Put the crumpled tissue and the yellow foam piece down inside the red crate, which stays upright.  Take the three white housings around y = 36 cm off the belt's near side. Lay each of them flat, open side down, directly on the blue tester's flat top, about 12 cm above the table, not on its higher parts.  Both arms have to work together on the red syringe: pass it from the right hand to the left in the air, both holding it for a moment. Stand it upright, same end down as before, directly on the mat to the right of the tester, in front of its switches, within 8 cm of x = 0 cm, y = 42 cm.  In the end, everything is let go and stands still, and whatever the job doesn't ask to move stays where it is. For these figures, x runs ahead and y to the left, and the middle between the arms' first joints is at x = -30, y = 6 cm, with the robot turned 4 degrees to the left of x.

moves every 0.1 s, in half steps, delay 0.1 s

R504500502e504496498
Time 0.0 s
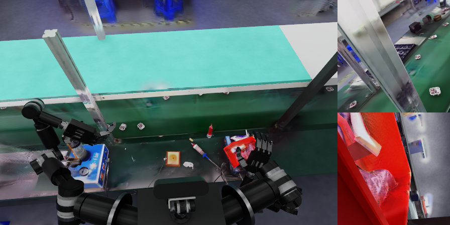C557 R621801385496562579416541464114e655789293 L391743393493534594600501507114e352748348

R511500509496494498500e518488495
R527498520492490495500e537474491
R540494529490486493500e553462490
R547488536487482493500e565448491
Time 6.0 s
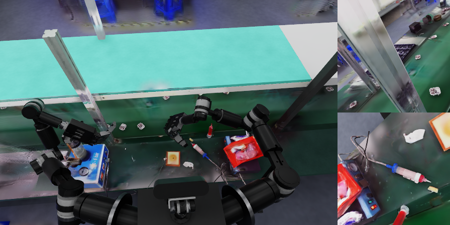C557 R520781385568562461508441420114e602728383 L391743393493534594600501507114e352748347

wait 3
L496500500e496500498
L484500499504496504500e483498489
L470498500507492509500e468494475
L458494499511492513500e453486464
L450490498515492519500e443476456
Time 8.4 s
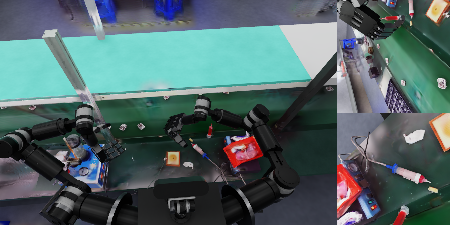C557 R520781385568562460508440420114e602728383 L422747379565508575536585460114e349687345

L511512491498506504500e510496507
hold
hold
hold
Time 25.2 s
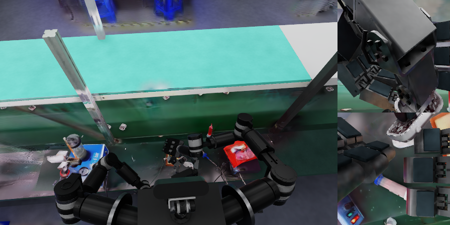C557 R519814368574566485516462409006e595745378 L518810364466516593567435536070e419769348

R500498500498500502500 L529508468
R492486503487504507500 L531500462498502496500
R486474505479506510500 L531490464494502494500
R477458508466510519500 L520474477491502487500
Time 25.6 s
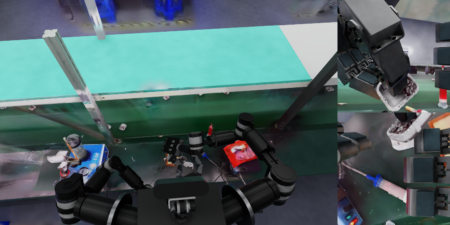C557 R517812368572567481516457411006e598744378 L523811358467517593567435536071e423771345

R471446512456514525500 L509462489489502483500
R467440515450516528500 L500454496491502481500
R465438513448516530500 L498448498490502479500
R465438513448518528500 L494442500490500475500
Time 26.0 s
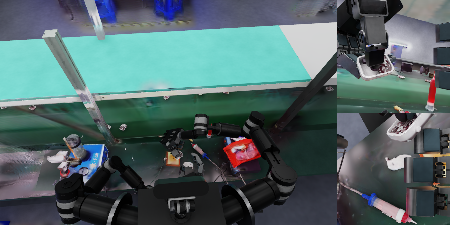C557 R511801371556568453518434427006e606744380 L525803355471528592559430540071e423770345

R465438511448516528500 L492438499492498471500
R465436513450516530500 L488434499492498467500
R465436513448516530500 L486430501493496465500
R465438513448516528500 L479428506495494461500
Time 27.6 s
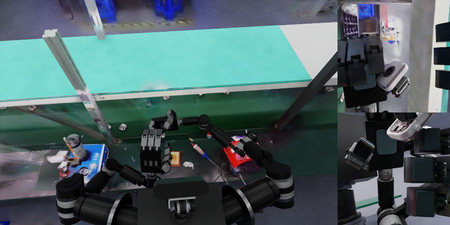C557 R483753382499462407573437525006e599771363 L486744370520543588434440545071e418774343

R488476505481506511500 L460474519502494472500
R496488504492504505500 L481488509501498486500
R500496502 L494496504e494506496
R500498502 Le494508494
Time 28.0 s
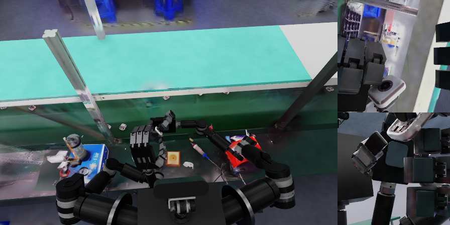C557 R482750382499454411577443528006e597774360 L481740373523540589426448543071e419773343

R500498504
R502498504
R502496502
hold
L503508508500500502500
L505516516498500504500
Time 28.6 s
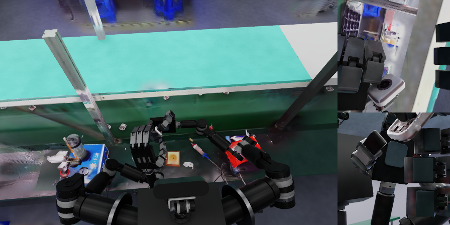C557 R481750382499454411577443528006e597774360 L481740373524539589426448543071e418774342

L506526529496500506500
L507534535495500508500
L503534536498498506500e487514489
L501530534e491514487
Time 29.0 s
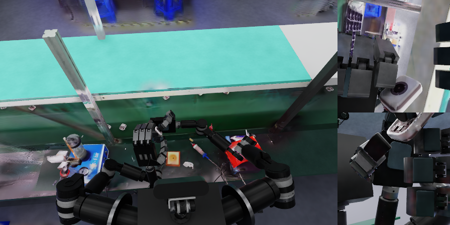C557 R481750382499454411577443528006e597774360 L483746380522542588428446544071e417775342

L500522524
L499512518
L497504510498500502486
L498502504498500502486
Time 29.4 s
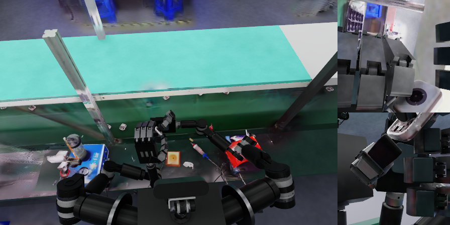C557 R481750382499454411577443528006e597774360 L483750384521543588429446544054e416776341

L498500502500500500490
L498498502500500500486
L498498500500500500496
L498500500500498500494
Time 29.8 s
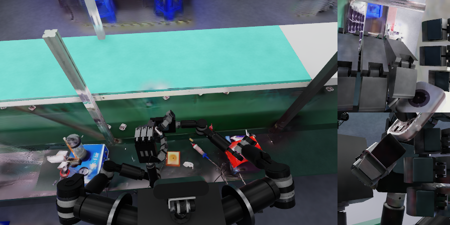C557 R481750382498454411577443528006e597774360 L483750384522544587429446545040e415776341

R502500500500500500511
R504498502500500500511
R504498502500500500517 Le494508494
R506496502500500500516 Le495508492
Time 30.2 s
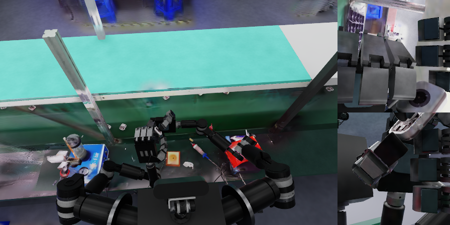C557 R482750382498454411577442528027e597774360 L482749384521543588428446544038e415777341

R505502510500500500514
R505506518500500500508
R502512530
R501518538
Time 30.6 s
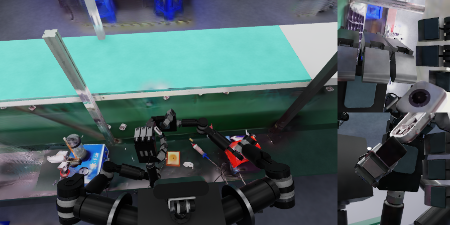C557 R483751385498455411577442528041e596773361 L482749384521543588428446544038e415777340

R499514534
R500508526
R501502512
hold
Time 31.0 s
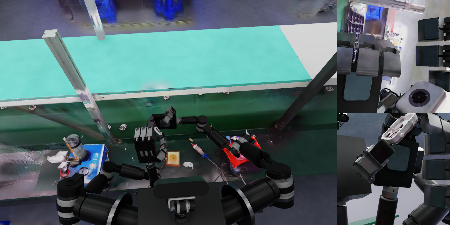C557 R483754392498455411577442528041e592769363 L482749384521543588428446544038e414777340

hold
hold
hold
R504504498504498498500 L486496503494494496500
R508508497508498497500 L472492504487488491500
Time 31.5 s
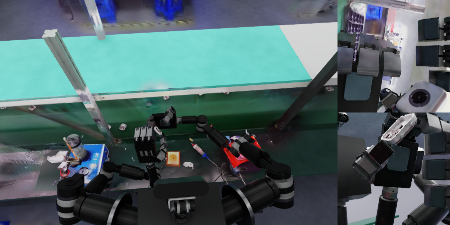C557 R483754392498455411577442528041e592769363 L482749384520544588428446543038e415777340

R515514493515498493500 L449488506475480484500
R521520490521498492500 L433484507467472479500
R525524490525498490500 L423482508464468477500
R527526490525498488500 L419482508460468473500
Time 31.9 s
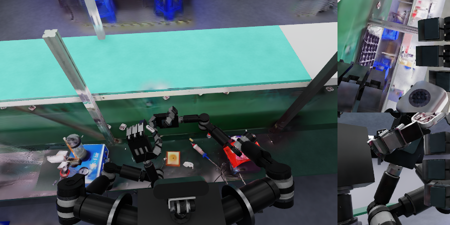C557 R487757389498468405573435521041e597769365 L468746386509561579413466537038e418778338

R527526488525498488500 L419486506458470471500e531502484
R527526488527498488500 L421488506458472471500e533502485
R527526486527498486500 L421494504458474469500
R527526486527498486500 L424496502458476467500
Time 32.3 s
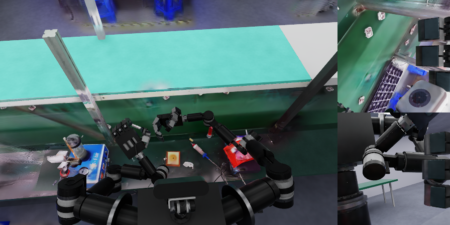C557 R493762386498487401566425508041e605768367 L450744387509581558403495522038e424776337

R527528486529498484500 L426506500456478467500
R527528486531498482500 L430512499457482465500e536484499
R527530484534498481500 L432526493457486463500e531494490
R527530484534498481500 L437540487457490463500
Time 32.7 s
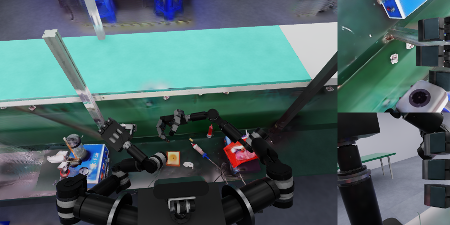C557 R497767383499507400558419494041e613765370 L436747386522591534402521507038e430773339

R527528484536496477500 L443562482459498465500
R525528482538496475500 L450576476463504465500
R523524484540496475500 L460594471468516473500e480552452
R521524486538494473500 L468604467474524478500e472570426
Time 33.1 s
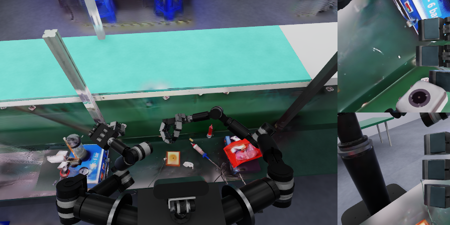C557 R503773378506535407542414471041e621757374 L424763381547588504412547498038e427778334

R517518489536494473500 L475612464479534488500
R513514491534494473500 L479610464486542497500
R510510495530492474500 L480602468492548505500
R508508497526492476500 L480596470495552512500
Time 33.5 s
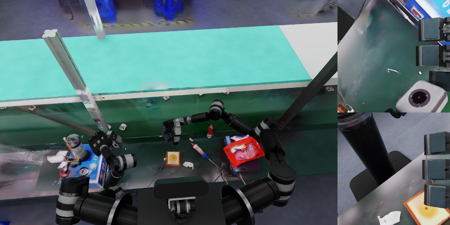C557 R506777377519554418527417452041e620747379 L419785375547586480416551518038e412792313

R504506498524492480500 L480582476498556520500
R504504500522492480500 L476572478500556524500
R502502502517492481500 L473556484502554526500
R502502504515492483500 L471546488502552530500
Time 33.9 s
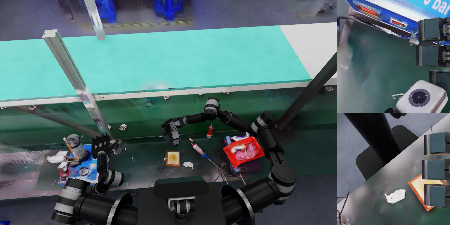C557 R507778376532562428518421441041e613740381 L414800371522592466422537551038e383795291

R502502506515494485500 L468534494504550532500
R502500506513494485500 L466530495503550534500
R502500506513492485500 L464522499505548537500
R502500506511492487500 L462518501505546537500
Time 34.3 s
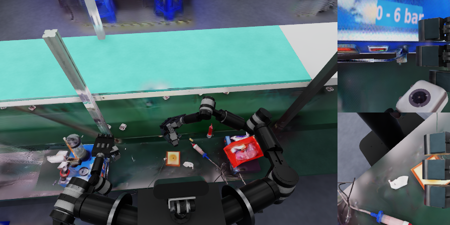C557 R507778378542564435513425435041e607735382 L408805371491594467437520575038e359786282

R501500508511494487500 L460512503505544539500
R499500508511494489500 L460508503505544540500
R499500508511492489500 L458504505505542542500
R501500508509492489500 L457502507505540542500
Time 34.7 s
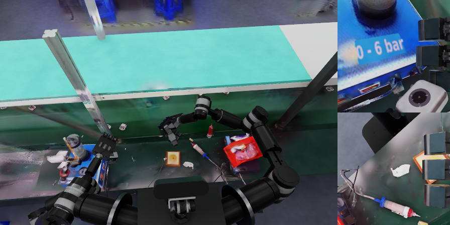C557 R508778379551565443510430429041e601731382 L400807372455587480461502592038e339769282

R501498508509492489500 L457500509505540544500
R501500510509494489500 L455498509507540545500
R501500510509494489500 L453494508507536545500
R501500510509492489500 L453494508508536549500
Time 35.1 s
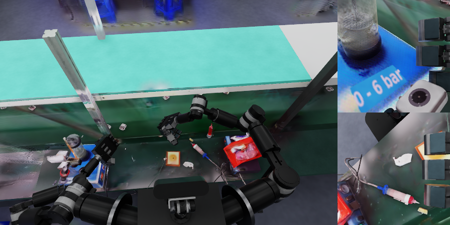C557 R508779382560563451508435425041e595728382 L389806374424565503494489599038e327750287

R499498508509492491500 L455494511508534547500
R499500508509494491500 L457496509509532545500
R501500508507494492500 L467502508507524537500
R502500506504496494500 L476510504504518526500
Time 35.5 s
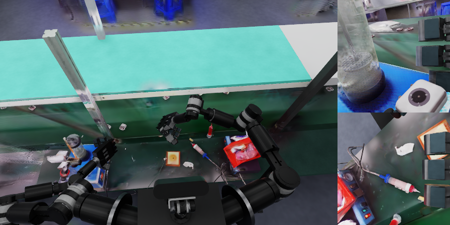C557 R508779384567562458507439421041e591725381 L381805376410536525521485597038e322737292

L486514503501510512500
L494520500500504506500
L500512500502500502507
L500508498500500500507
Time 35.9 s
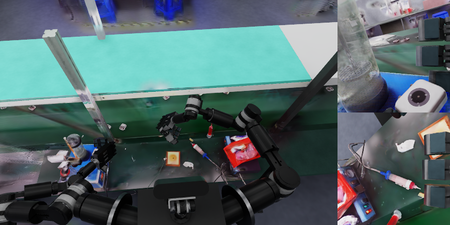C557 R509779384568561459507439421041e590725381 L379807377409529530527485595041e322735293

L498504498498500500514
L500500496498500498515
L501498492500498498512
L499496492500500500507
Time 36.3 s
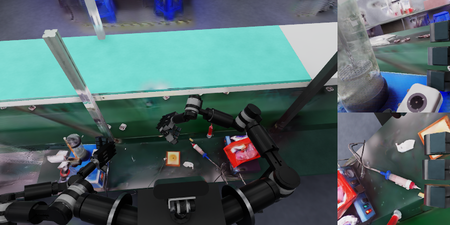C557 R509779384568561459507439421041e590725381 L379807377409529530526484595063e322735293

L498494494500500500509e497482510
L499492492498500500507
L500486494
L500482496
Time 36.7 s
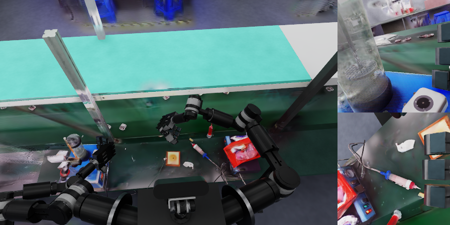C557 R509779384568561459507439421041e590725381 L379806375409530530526486595072e321731294

L500482498
L500482500
L500490500
hold
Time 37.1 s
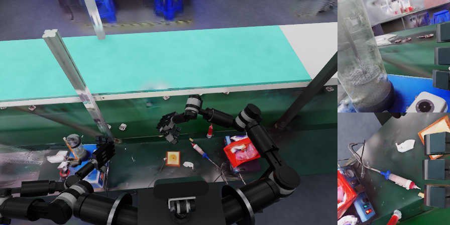C557 R509779384568561459507439421041e590725381 L379803374409530530526486595072e321728296

hold
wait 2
L512502501504498496500
L524502502509496493500
L546504506513492485500
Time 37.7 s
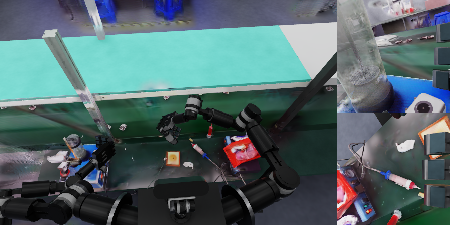C557 R509779384568561459507439421041e590725381 L381803375410531529525483595072e323736293

L562508507517488481500
L583514516522484476500
L592518523524482472500
L600522536522482470496
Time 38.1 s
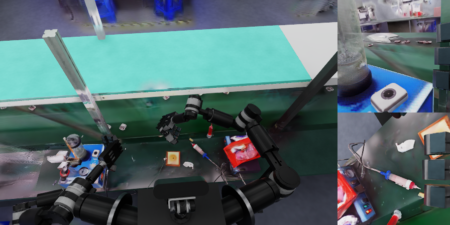C557 R509779384568561459507439421041e590725381 L394805377412540526513468594072e333759286

L599526548518480469500
L594528561514478469500
L587530571512478471500
L576532580508476473500
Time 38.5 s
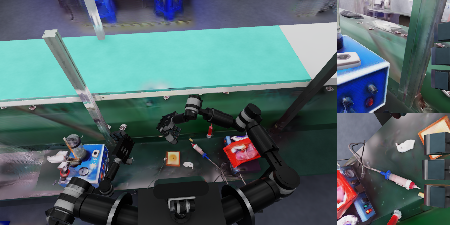C557 R509779384568561459507439421041e590725381 L413812387419556519490456590067e357784287

L568532587504474474500
L555532594500470474500e614536579
L546530600498466474500e612520589
L526528604494462473500
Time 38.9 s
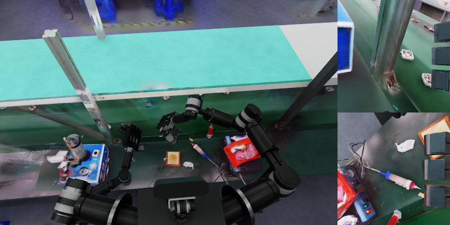C557 R509779384568561459507439421041e590725381 L426820405429571504464460584067e381794300

L514528605490460473500
L494524600488456475500
L481518595486454477500
L468510582487454481500
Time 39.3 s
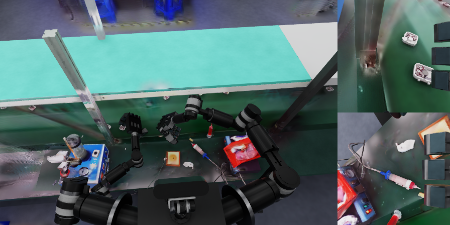C557 R509779384568561459507439421041e590725381 L426827429449582475430478568068e405790321

L462506571487456483500
L459504559489460487500
L462500549491466489500
L473498534492476493500
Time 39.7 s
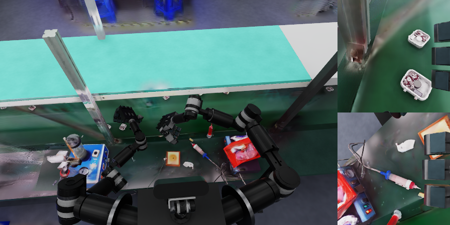C557 R509779384568561459507439421041e590725381 L417829441468584456412490546068e417779338

L482496525494484496500
L491498511498492498500
L498498504
hold
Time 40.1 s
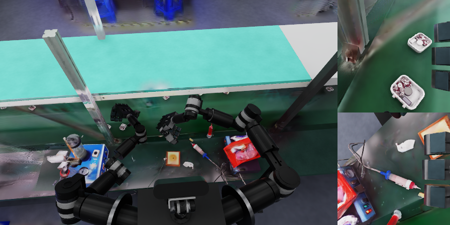C557 R509779384568561459507439421041e590725381 L415829444473583452408493539068e421772345

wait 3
L490508495
L481516492
L471530490500502498500
L467538489
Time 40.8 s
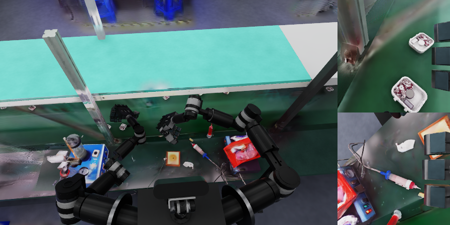C557 R509779384568561459507439421041e590725381 L412832443473584452408494540068e418774343

L473540490
L481538492
L490530497500500502493
L494524502498500502493
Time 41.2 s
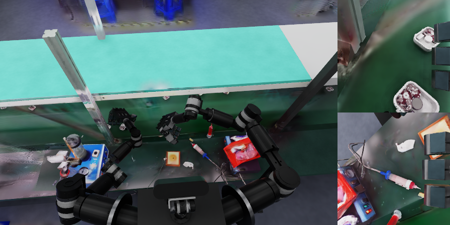C557 R509779384568561459507439421041e590725381 L407840441474584452408494539058e415777342

L498516504498500500493
L500512506500500498491
L498508504500502500494
L498508504500500500490
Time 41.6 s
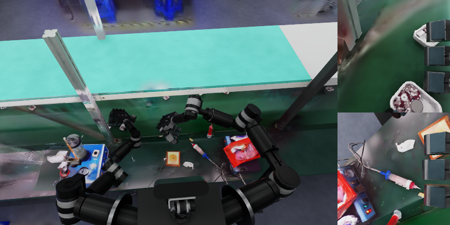C557 R509779384568561459507439421041e590725381 L407842442474583452408494540045e416775343

L498504504500500500490
L500500502500500500487
L502490498
L502480496
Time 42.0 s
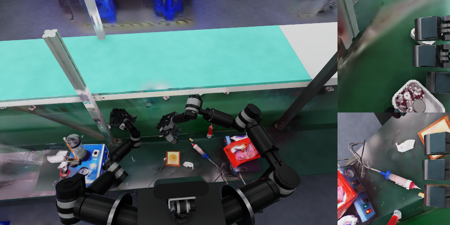C557 R509779384568561459507439421041e590725381 L407842443473583452409494540028e416775343

L508466495
L513456493
L513462493
L511470493
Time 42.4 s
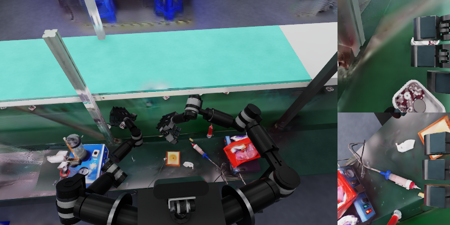C557 R509779384568561459507439421041e590725381 L409835442473583452409494540028e415777341

L506484494
L502496498
hold
hold
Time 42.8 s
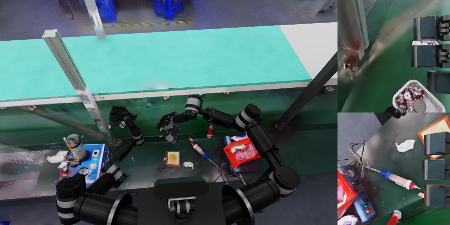C557 R509779384568561459507439421041e590725381 L410832441474584452409494540028e415779339

hold
L513496487504508504500
L526494474505516510500
L546494449507526519500
L563490435510534523500
L574490421512540525500
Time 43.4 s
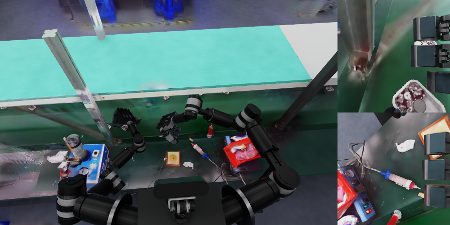C557 R509779384568561459507439421041e590725381 L417830434460582460416484552028e412785331

L579488416512544529500
L581490414512544529500
L583490416512544529500
L585490418512544529500
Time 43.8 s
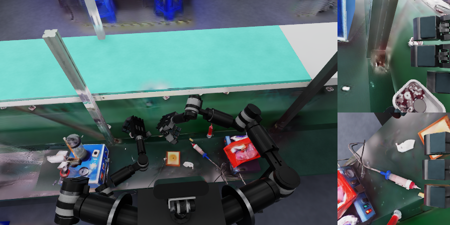C557 R509779384568561459507439421041e590725381 L436827415432572488445461574028e405794313

L585490418510544529500
R500502500 L586492420510544527500e468506469
L588492423510544527500e471502480
L588492425510542527500
